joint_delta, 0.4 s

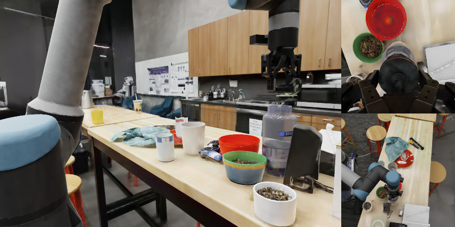R joints -218 -71 81 -99 -90 -101, 569 -281 260, -1 0 -100, 89 -45 -1, 67. Camera -105 -403 291, 77 61 -15, 62 -79 -5

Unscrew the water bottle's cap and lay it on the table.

R500491463541500499460
